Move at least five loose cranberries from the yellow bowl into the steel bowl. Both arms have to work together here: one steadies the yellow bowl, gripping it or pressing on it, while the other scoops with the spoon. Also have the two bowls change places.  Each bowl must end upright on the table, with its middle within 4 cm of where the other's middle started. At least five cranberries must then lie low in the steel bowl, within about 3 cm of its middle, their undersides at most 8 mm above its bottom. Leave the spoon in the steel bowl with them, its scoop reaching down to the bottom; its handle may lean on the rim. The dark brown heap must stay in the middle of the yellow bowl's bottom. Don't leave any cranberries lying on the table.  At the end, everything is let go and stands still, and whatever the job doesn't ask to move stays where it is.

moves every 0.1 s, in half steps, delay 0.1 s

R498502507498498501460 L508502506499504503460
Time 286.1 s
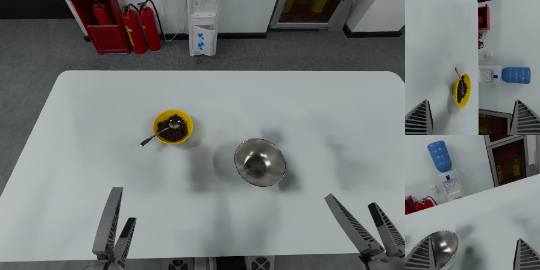C561 R586616272494536593595530494118e582581109 L459614269498537593499407537119e478579105

R494504514496496501460 L516506512500510506460
R489504533493492504460 L533510525500520513460e414528512
R485506547491488505460 L547516536498526515470e390540524
R480504563491484505464e547626630 L561518548500534521479
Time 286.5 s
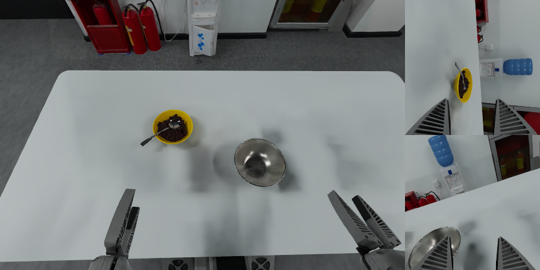C561 R584618276489541591594533496054e585590117 L463616272504538593508408537058e470583108

R476504572489484505488e557622662 L567518554499538523500
R478504578489482505500 L574518556500542525500
R481502581489482505500 L575516558501542525500
R483502581487484506500 L573518559500542525500
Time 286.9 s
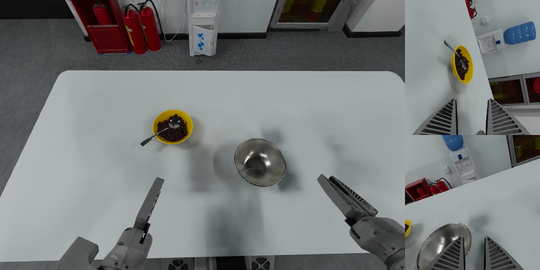C561 R579621288476549584592539504029e595610146 L476622281521541589532411534044e450595121

R483500581489484505500e599506635 L571518560500542527500
R485500580489482505500e619478605 L571516560502542527500
R488512575487482504500 L570518558500542527500
R488508577487484504500 L567518559500542527500
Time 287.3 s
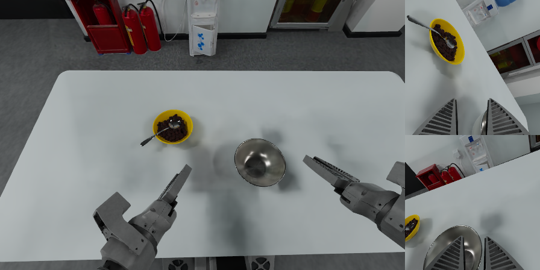C561 R574623302463555575589545511029e610613173 L491627292538548579554419522044e433602145

R484506576487484506500e576452602 L563514562500540527500
R484506576487484506500e577440598 L561514561500540527500
R490506576487484506500 L558512564502540527500
R489502579487484506500 L554512565502540527500e465452662
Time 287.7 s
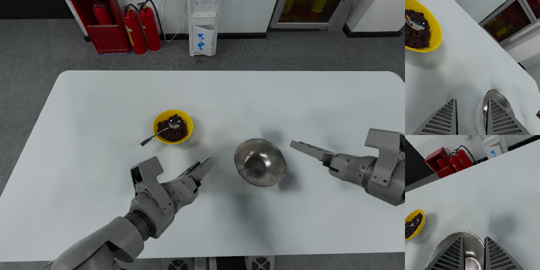C561 R569627315451560563584551517029e623605194 L505633301550557565572430505044e422601175

R485498578488484508500e526436611 L554510567502538527500e478442664
R485494578488484508500e519430609 L549506571504538526500
R497492585490486507500 L554504571504538526500
R492488576492486507500 L546500567503534524500
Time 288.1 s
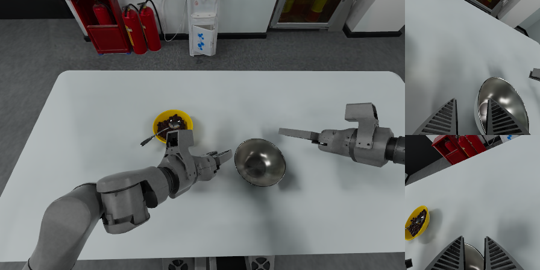C561 R564631328440563549579558521029e626594214 L518639311556567549581444484044e420592205

R482486564492488507500 L546494559503530518500
R485486547494490506500e493442565 L533492544502520512500
R489484533495494506500e505450542 L524492528500514508500e512448559
R511478530 L511494515501508504500e499462530
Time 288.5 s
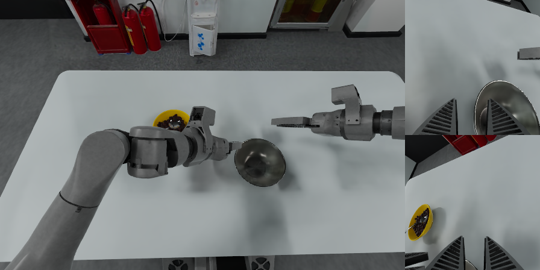C561 R560633337433564538574563523029e622585230 L527641319556574538583454468044e427584225

R505484517 L491488519
R501496504 L492496509
L497500503
L497500503
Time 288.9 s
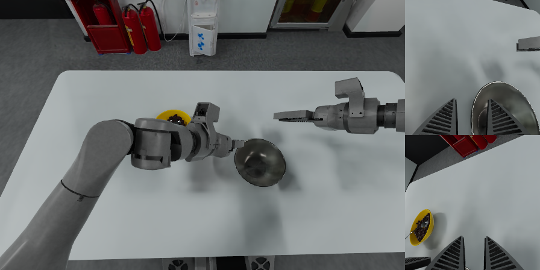C561 R562630340433563539574563523029e622582233 L527640321556574537582455466044e427580229

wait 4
L503508497
L508516493
L519532488
L526546483
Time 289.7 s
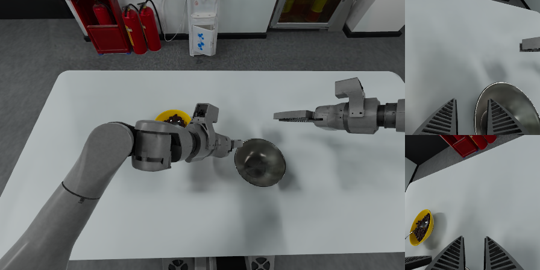C561 R562630340433563539574563523029e622582233 L527642321555574538583456466044e427580228

L528544483e503508495
L524536484e501504497
L510520497
L508512498
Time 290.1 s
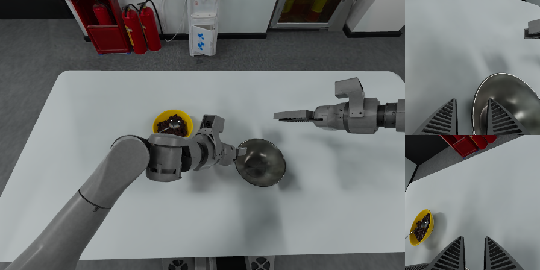C561 R562630340433563539574563523029e622582233 L531650319556574538583455466044e428583227

L506508494500500500460
L505504494500500500460
L503502497500500500475
hold
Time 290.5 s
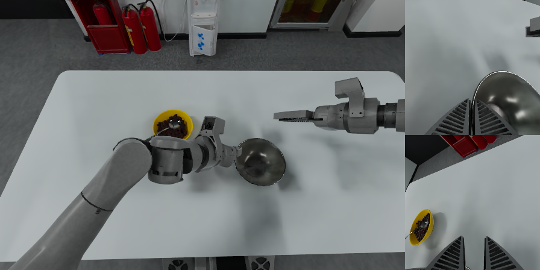C561 R562630340433563539574563523029e622582233 L532651318556574538583455466005e428583227

L503502497
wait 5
L499496498
L497490497
L484482488
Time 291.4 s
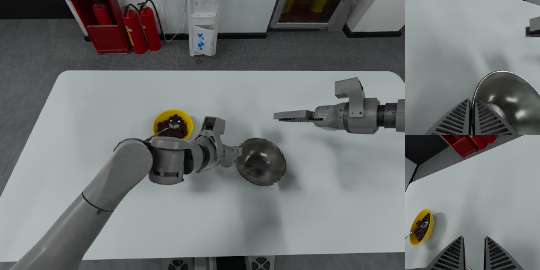C561 R562630340433563539574563523029e623582233 L532651318555574538583456466005e428583226

Re519486494 L472474477
R488504502e517488495 L450476461
R487496512 L433478448
R452508507 L411488436
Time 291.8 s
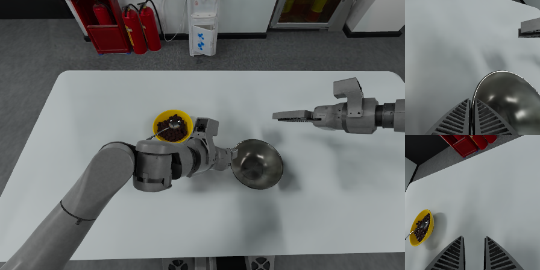C561 R561631340433563540574563523029e624581233 L525645313556573539583455466005e422582221

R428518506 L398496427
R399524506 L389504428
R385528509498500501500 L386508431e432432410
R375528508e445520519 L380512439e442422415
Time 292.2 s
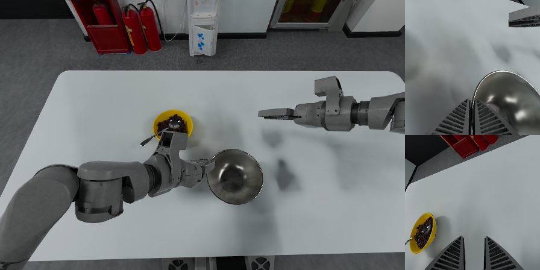C561 R547633344434564541575562523029e617583235 L506642301556573539582455466005e408575205

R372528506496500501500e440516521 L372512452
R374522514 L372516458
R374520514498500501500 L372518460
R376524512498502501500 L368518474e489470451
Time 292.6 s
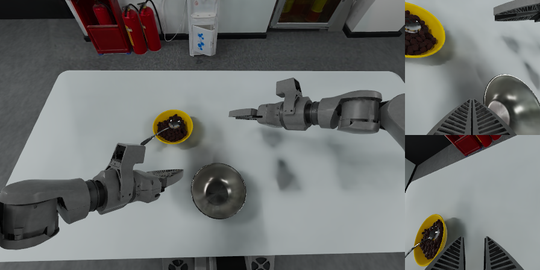C561 R523638346435564540575563521029e605587239 L482641294556573539582455465000e399561190

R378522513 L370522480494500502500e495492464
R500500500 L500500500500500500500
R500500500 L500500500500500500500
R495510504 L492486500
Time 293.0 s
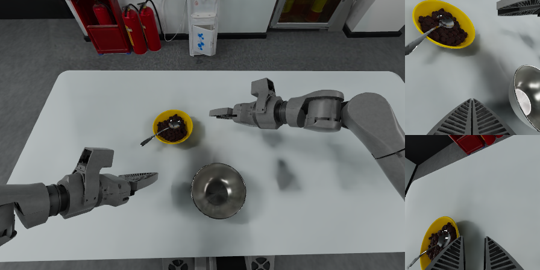C561 R511640348435564540575563520029e595588242 L467643292555574539583456465000e398558184

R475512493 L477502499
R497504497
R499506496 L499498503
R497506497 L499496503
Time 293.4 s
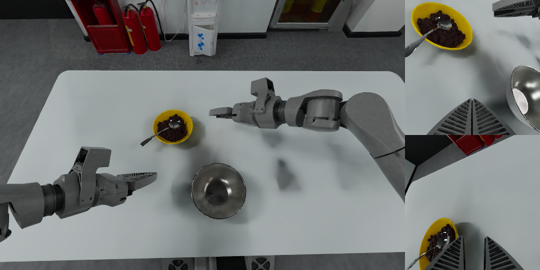C561 R509640349435564540575563520029e595588242 L465643292556574539583456465000e398557184

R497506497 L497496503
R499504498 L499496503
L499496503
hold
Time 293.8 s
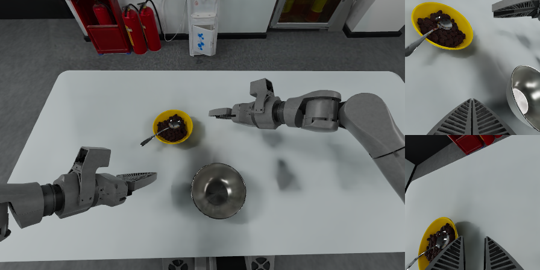C561 R509641348435564540575563520029e595588242 L465643292556574539583456465000e398557184

hold
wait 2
L518498503500500500540
L533498504500500500540
L569494506497500499533
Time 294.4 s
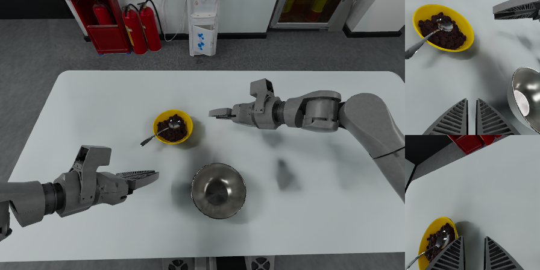C561 R509641348435564540575563520029e595588242 L466643293555574539583457465023e398558185

L592490511497500499510
L600480519
L599478521
L581480517
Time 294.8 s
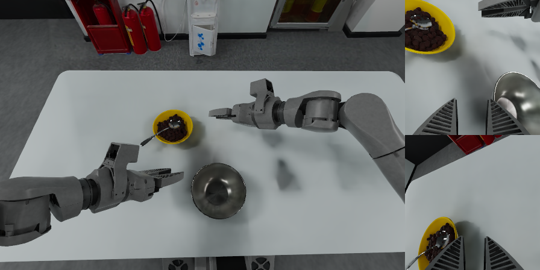C561 R509641348435564540575563520029e595588242 L482643294554575538584456467043e400564191

L559482513501502497500e509502535
L531490507e502492520
L507488510
L503494503
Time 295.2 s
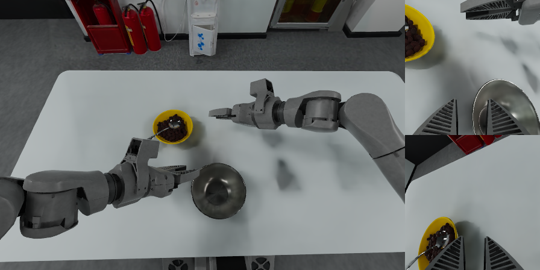C561 R509641348435564540575563520029e595588242 L492641296555574538583455466043e402566197

L504498499
L503500497
L503502497
L504500499
L504500499
hold
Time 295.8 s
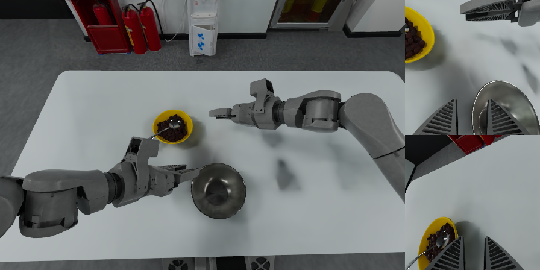C561 R509641348435564540575563520029e595588242 L492640297555574538583455466043e402566197

hold
L506508498
L509518495
L517534493
L522546489
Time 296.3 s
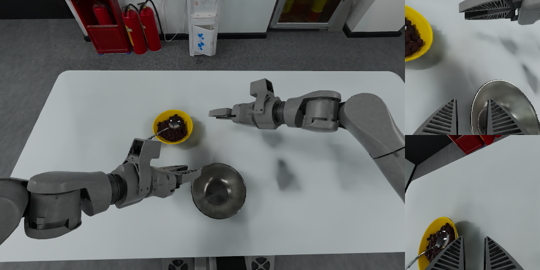C561 R509641348435564540575563520029e595588242 L493642296555574538583455466043e402568197

L522544489
L520538490
L513526494
L507516496
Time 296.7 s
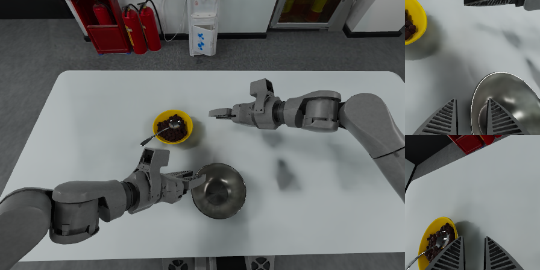C561 R509641348435564540575563520029e595588242 L497650294555574538583455466043e404572197

L502508499500500500460
L502504499500500500460
L500504500500500500476
hold
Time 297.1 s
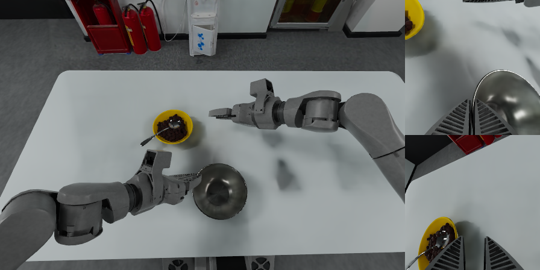C561 R509641348435564540575563520029e595588242 L498651294556574538583455466004e404573197

hold
hold
hold
hold
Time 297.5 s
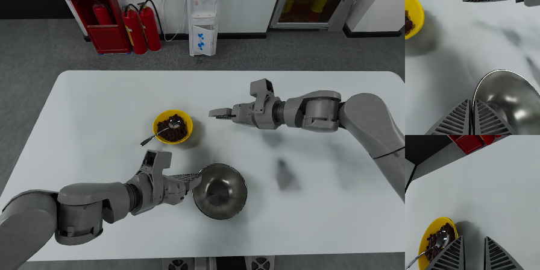C561 R509641348435564540575563520029e595588242 L498651294556574538583455466004e404573196

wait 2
L498494501
L496488501
L482480497
L467474496
R490502501 L444476488
R482504502 L424478484
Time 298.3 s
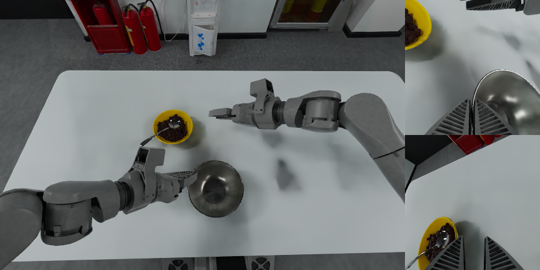C561 R509641348435564540575563520029e594588242 L494647295556573539582455466004e402569194

R463506503 L397490484
R455510504 L379502483
R447510504499500498500 L374508485
R447510504 L375512489e495480472
